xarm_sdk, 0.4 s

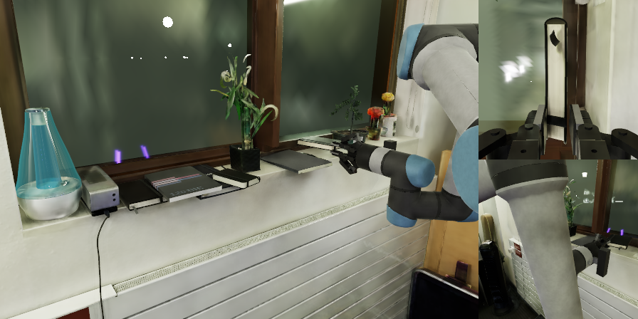R 671 -251 46, 100 -8 0, 0 0 -100, 17. Camera -20 620 312, 79 -56 -27, -58 -82 0
arm.set_servo_cartesian([671.2, -251.4, 46.1, -90.2, -0.1, -94.3])
arm.set_gripper_position(173)

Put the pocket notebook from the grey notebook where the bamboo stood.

arm.set_servo_cartesian([673.9, -258.4, 35.6, -90.3, 0.3, -94.9])
arm.set_gripper_position(0)
